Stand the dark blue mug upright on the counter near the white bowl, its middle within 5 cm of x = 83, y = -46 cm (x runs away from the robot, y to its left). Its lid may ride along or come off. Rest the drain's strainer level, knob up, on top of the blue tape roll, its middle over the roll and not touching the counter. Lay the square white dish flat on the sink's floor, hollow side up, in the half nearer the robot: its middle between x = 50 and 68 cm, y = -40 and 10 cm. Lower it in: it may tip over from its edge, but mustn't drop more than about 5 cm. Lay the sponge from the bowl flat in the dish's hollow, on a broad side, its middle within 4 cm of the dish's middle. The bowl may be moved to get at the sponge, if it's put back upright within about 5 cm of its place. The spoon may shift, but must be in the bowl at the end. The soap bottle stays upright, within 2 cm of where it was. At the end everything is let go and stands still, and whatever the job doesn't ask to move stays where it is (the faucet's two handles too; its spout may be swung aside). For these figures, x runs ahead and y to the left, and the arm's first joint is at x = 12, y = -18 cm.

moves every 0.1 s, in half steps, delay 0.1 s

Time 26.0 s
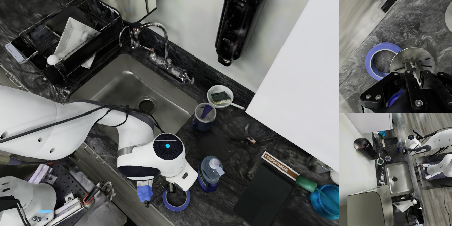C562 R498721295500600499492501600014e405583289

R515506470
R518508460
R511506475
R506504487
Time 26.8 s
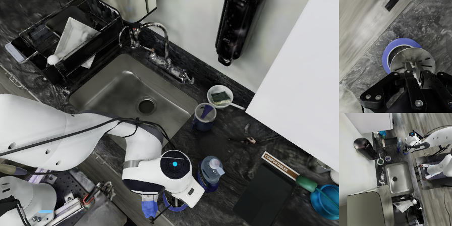C562 R502722285500600499493501600014e408585287

R506504487
R507504485
R503502490
R503502497
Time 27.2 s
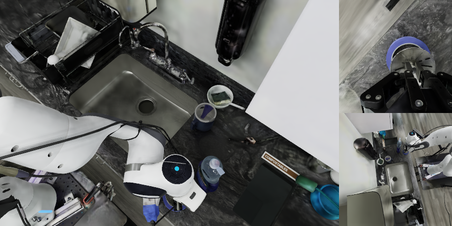C562 R503723282500600499493501600014e409586287

hold
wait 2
R499516502
R497528500
R498526499
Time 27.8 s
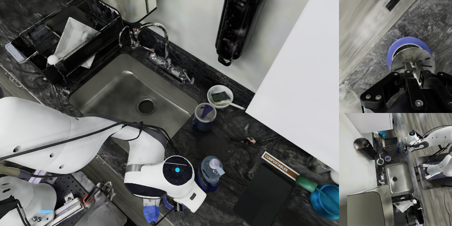C562 R503725283499600499493501600014e410586287

R500518500
R500514500
R500518500
R501514498
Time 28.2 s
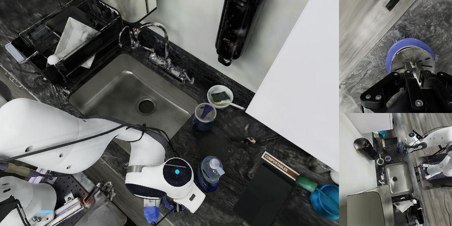C562 R503729282499600499493501600014e413588288

R502508501
R500510500
R500516500
R501518498
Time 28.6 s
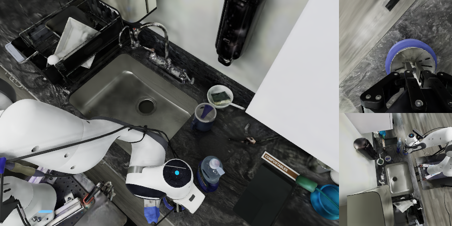C562 R503732282499600499493501600014e414589289

R502508501
hold
hold
hold
R500500500503500500514
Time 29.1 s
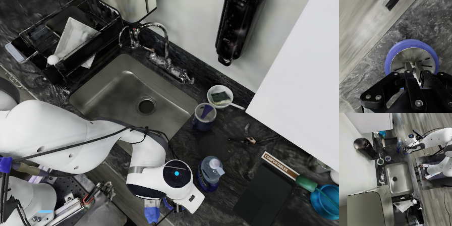C562 R503733283500600499493501600014e415590289

R500500500501500498513
R501498498500500500513
hold
R497472500
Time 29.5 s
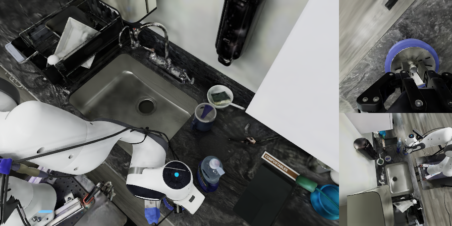C562 R503733283500600500492500600028e414589288

R497444500
R474422528503496500500
R452424551504492498500
R439434569504492498500
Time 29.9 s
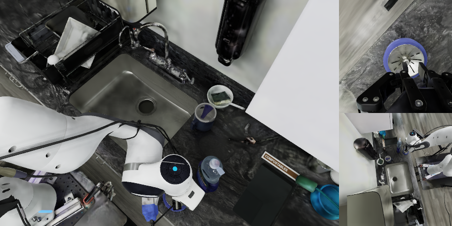C562 R500721286500600501490499600028e406584286

R439436566504492498500
R442436566506490500500
R439436569507490498500
R439438569507490498515
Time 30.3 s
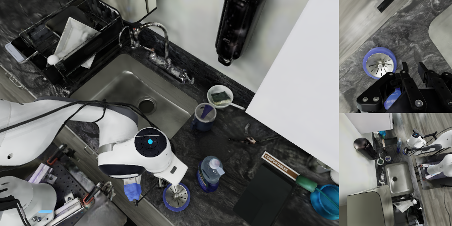C562 R488707301502600506483495598027e389577281

R438438568504490498515
R440438568504490498513
R442436569504492498500
R440438568506492500500
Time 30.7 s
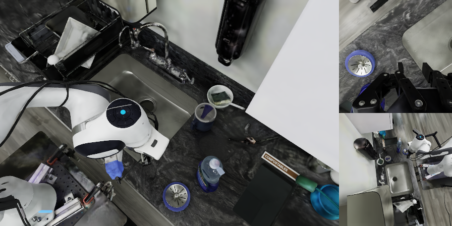C562 R474691319503599511474490596043e372574274

R440438568506490500500
R441438570507490498500
R441438570507490498500
R439438569506490500500
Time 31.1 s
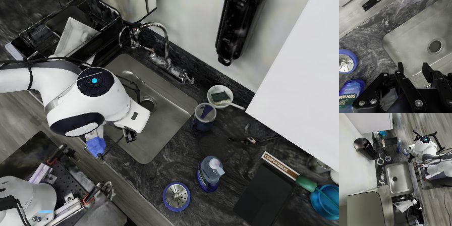C562 R462678333504599515466487593043e361575268

R440438568506492500500
R453446559504492498500
R457458550504492498500
R463466544503494500500
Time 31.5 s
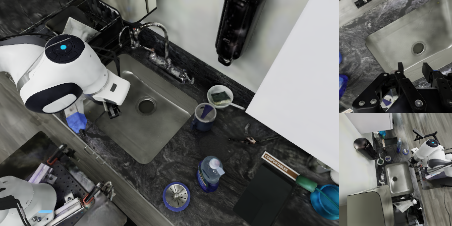C562 R452667345504598519461484591043e355576264

R463466547504494498500
R463466547504494498500
R461472546506494500500
R460476547504492498500
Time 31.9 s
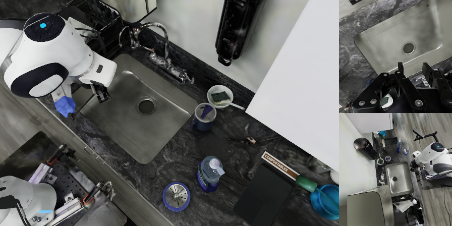C562 R445661355504597522456482588043e353577262

R459478552504492498500
R459482555505492497500
R463486553505492497500
R461494553507492495500
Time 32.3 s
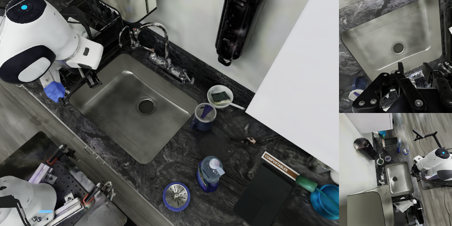C562 R435656367505596526449480584043e352577261

R459496555507490495500
R461506556507490495500
R462512554505490494500
R464522556505490494500
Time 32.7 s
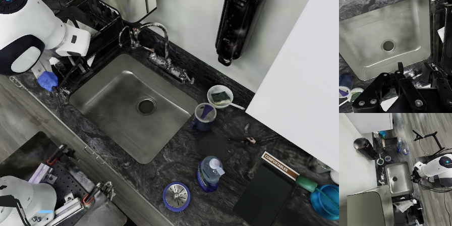C562 R427656378507595530442479579043e353577262

R465526554505492494500
R467530551508492494500
R466530553508490494500
R463530550506490492500
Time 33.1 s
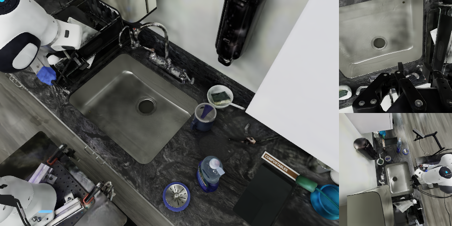C562 R419662389509593535435479573043e355576266

R465528551505490494500
R465528551505490494500
R465526551507490495500
R463524553508490494500
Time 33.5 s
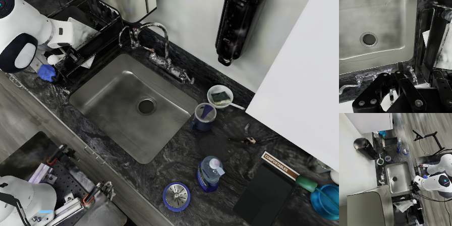C562 R412667398510592539429480568043e358575270

R462522552507490495500
R462522552505488494500
R461518553505488494500
R459516555505490494500
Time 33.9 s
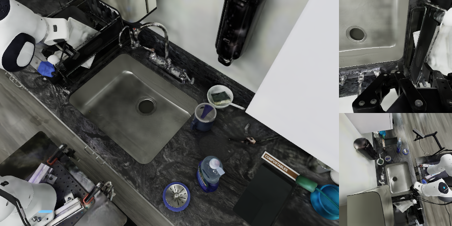C562 R404672409511589544423480560043e361574277

R458514553505490497500
R461512553505490497500
R461512553505488497500
R458512553505488494500
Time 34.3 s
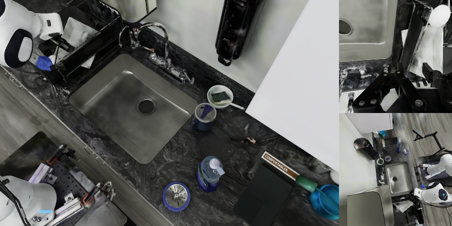C562 R393675421510587548416481551043e364574286

R458510553505490494500
R476506532503496497500
R482504527503496500500
R481502529503492497500
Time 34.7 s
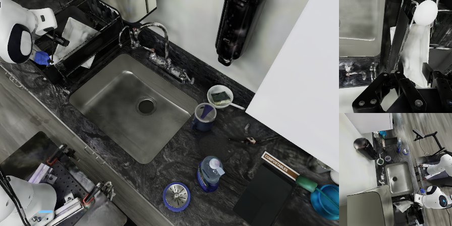C562 R387676428509586551414482547043e367575292

R472508534503492497500
R486506522
R491502516503498500500
R487500515503496500500
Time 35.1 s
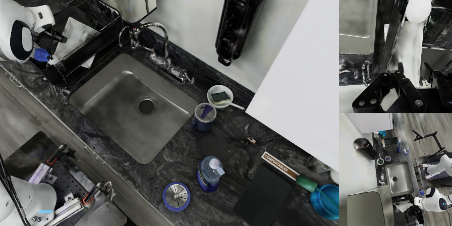C562 R383677433508585553411482543043e369576296

R487504515
R491504514501498498500
R491502514
R488504514501498498500
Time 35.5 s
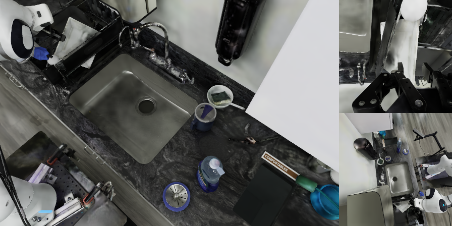C562 R381677435508584554410483541043e370576298

R490504515
R494502510502498501500
R498500506
hold
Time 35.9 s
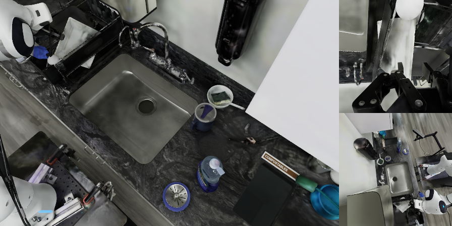C562 R379678438507584554410482539043e371577299

hold
hold
R500516513
R499530523
R501540533
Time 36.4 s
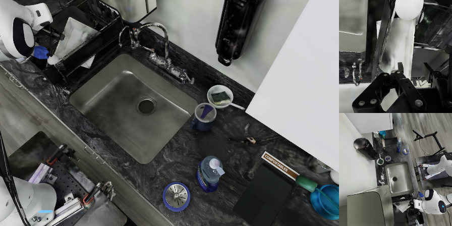C562 R379681439507584554410482539043e372578302

R505538531
R503524521
R501516514
R501508508
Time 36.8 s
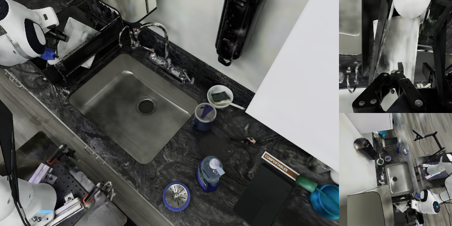C562 R379687444507584554410482539043e376580309

R501510508
R502506507499500502460
R502502504499500502460
R502498501500500500461
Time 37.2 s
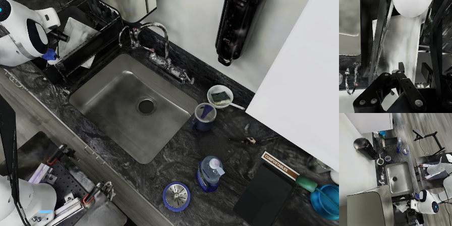C562 R379688445506584554410482539035e377581311

R501500498500500500471
R501500498500500500481
R501500498500500500491
R500500500500500500494
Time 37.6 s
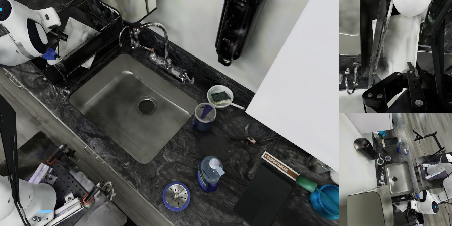C562 R379688445506584554410482539007e377581311

R500500500500500500494
R500500500500500500494
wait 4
R496484505
R491466508
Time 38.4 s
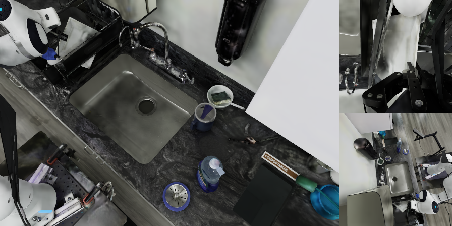C562 R379688445506584554410482539007e377581310

R486446514
R481436516
R483436517
R483440517
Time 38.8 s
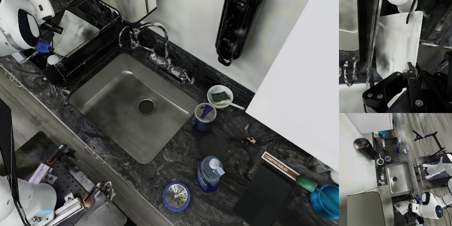C562 R377677447507584553410482540007e375579307

R482442519
R483444517
R490464512
R495484506
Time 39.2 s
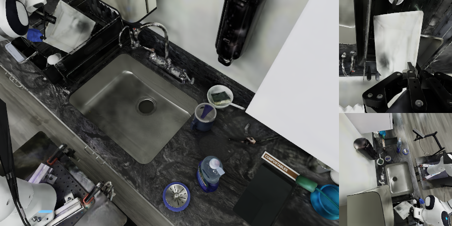C562 R375669449507584553410482539007e373579305

R499498504
R499494504
R499492504
R499494504
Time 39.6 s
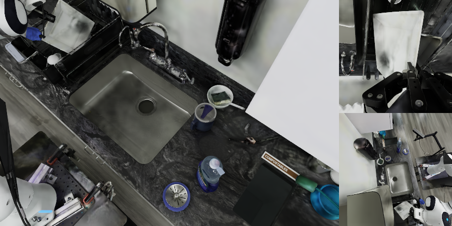C562 R374668450506584554410482539006e373578305

R497496503
hold
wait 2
R494474498
R490448494
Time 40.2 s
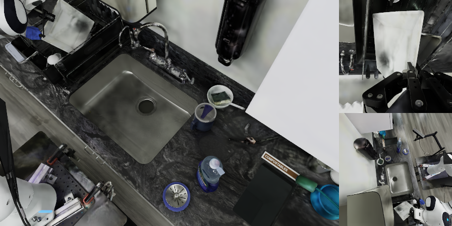C562 R374667450506584554410482539006e372578304

R485412487
R486400480
R507432470490506497494
R526472459481510495494
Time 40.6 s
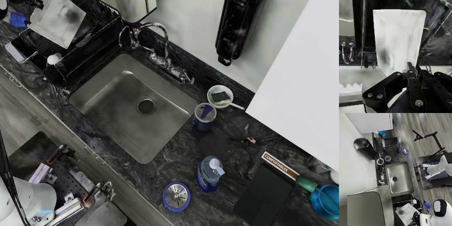C562 R371648447507585553410483540006e368576297

R543520461478510495494
R547536466481510495494
R545550465480510493495
R544550466481510492495
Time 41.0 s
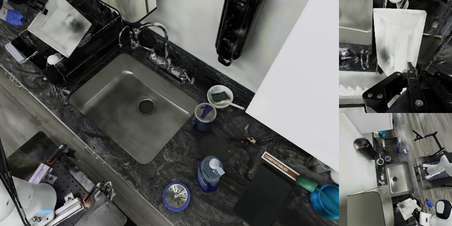C562 R379654439514591539413493548006e367576296

R544546466482510493495
R545546465482510493495
R544548464481510495495
R544548466484510494494
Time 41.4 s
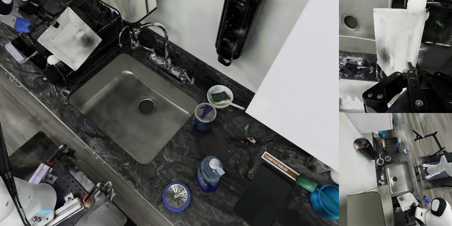C562 R386663433519594527416502554006e369576298

R543548468484510494495
R542550465484510494495
R541550464484508494495
R542548465485508493495
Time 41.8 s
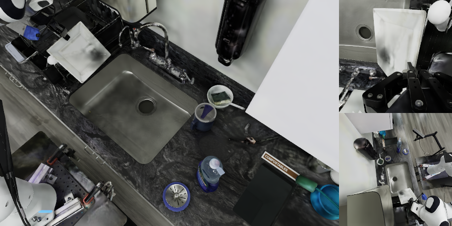C562 R395675426524596514420512559006e373578302

R542550465485508493494
R541548467484508494495
R542548465484508494494
R542548465484508494495
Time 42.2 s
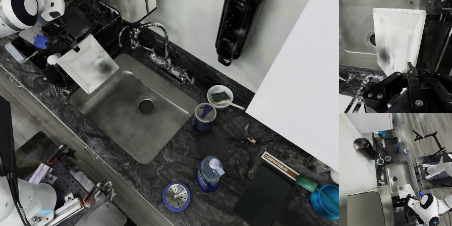C562 R403685419528596502424521561006e376579306

R541548467487508494494
R540550465487508494495
R541548464485508493494
R541548464485508493495
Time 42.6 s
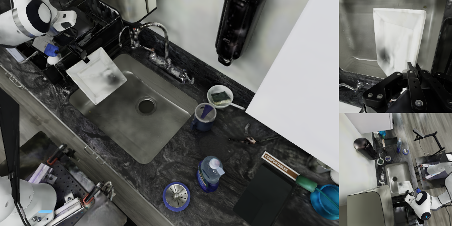C562 R410696412531595491428530563006e380581310

R541548467487506494494
R540548465487506494495
R539548463486508491495
R540548465486506491495
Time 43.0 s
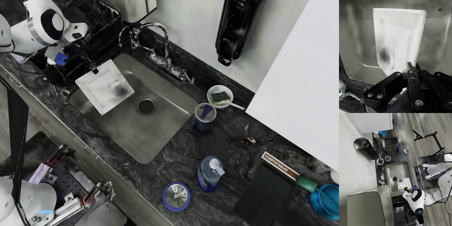C562 R417705407534592483432537563006e383584315

R540548465486506491495
R542546465487508494495
R541546467488506493495
R538546467488506493495
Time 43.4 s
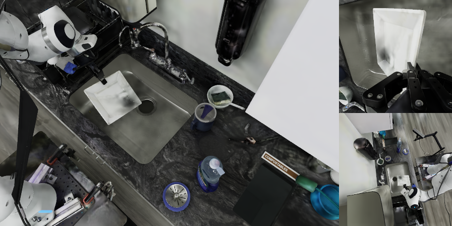C562 R426717400537589473437546563006e388589321

R538548464486506491495
R540546465486506491495
R542544465486506491495
R541546464486506491495
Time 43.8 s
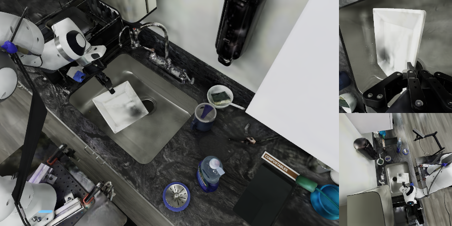C562 R432727394540585465441553561006e391594326

R540546465488504493495
R540546468488504493495
R540544465488506493495
R540546465486506491495
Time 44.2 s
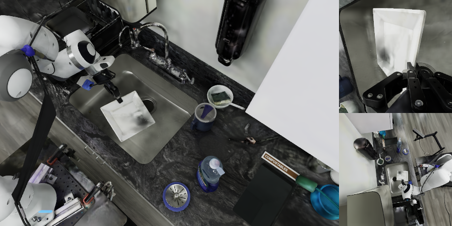C562 R440737388542580458446560559006e395600332

R540546465486506491495
R540546465486506491495
R538546467488504493495
R534544469490504494495
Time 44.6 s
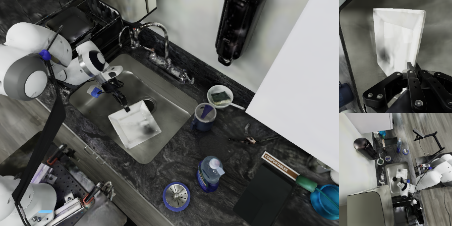C562 R447748382544574450451567556006e398609337

R521524478492502494495
R516520484494502495495
R513520485495502496495
R515530482494502498495
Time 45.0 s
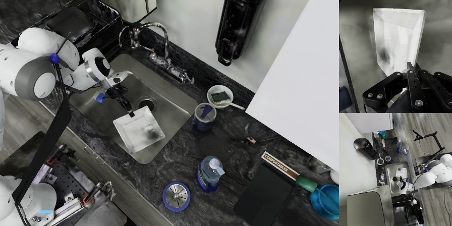C562 R451756378546571446454571554006e400615341

R513518488
R506510492
R504508493
R503514490
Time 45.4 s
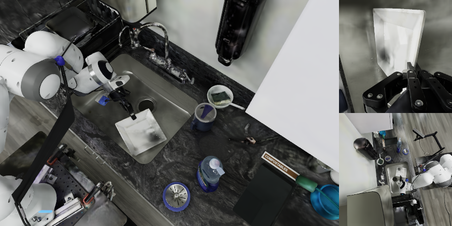C562 R452759378546570446455571554006e401618342

R508514491
R506510492
R505512491
R503514490
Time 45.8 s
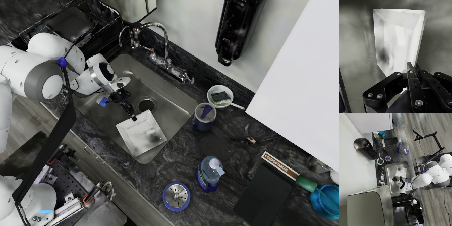C562 R453762377546570445455572553006e401620343

R502512491
R502510491
R502508491
R502508491
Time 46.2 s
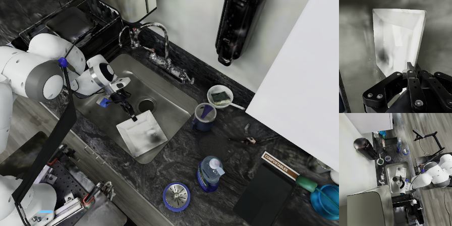C562 R453763377547569445455572553007e401621344

R502508491
R500506494
hold
hold
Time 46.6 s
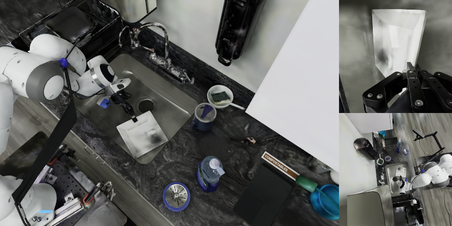C562 R453764376547569445455572553007e402621344

hold
R498500499500500500525
R500500500500500500525
R500500500500500500523
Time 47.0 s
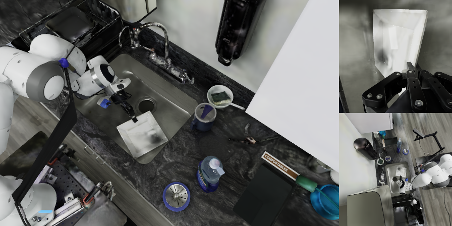C562 R453764376546570445455572553013e402621344

R503492500498500499514
R486488520
R469488537
R466456537
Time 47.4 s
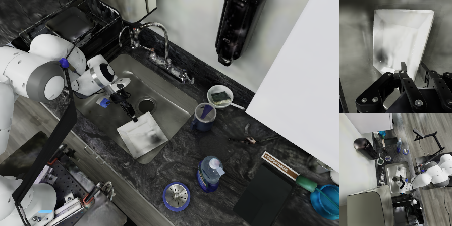C562 R450763380546570445455572553032e401620343

R475428526501502498500
R502416507513514498500
R518424491519524495500
R529442485524526494490
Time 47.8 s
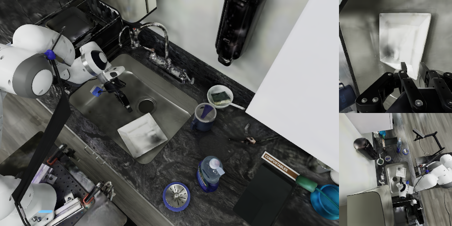C562 R448748384544572446460570560032e397613341

R526444491525526492490
R521442491524526494493
R523442491524526494500
R529446490524526494500
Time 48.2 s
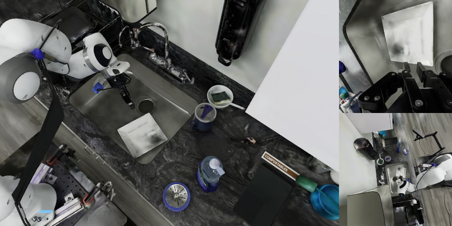C562 R455734382537579452480558579022e398601331

R529450493524526494500
R532456496524526494500
R535462496524526494500
R539468497524526494500
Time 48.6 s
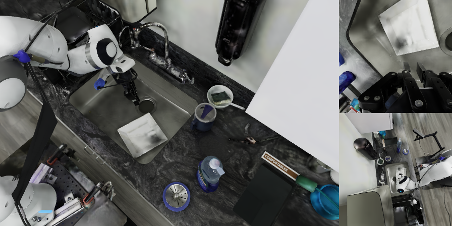C562 R463723380533585459500543590022e398594323

R541470501524528494500
R544476501522528495500
R548480502522528495500
R553484505522528495500
